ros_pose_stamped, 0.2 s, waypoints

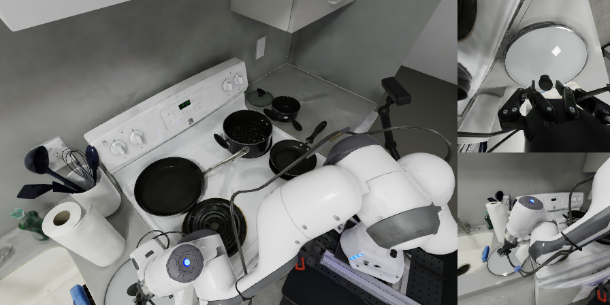R 542 568 62, 44 27 -86, -51 86 1, 58. Camera 258 527 832, 35 -53 -77, -83 -56 0
pose: {position: {x: 0.5420, y: 0.5677, z: 0.0619}, orientation: {x: -0.254, y: 0.930, z: 0.075, w: 0.254}}
gripper: {position: 0.0575}

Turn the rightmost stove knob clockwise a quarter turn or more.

pose: {position: {x: 0.5319, y: 0.5432, z: 0.0880}, orientation: {x: -0.243, y: 0.933, z: 0.082, w: 0.252}}
gripper: {position: 0.0576}
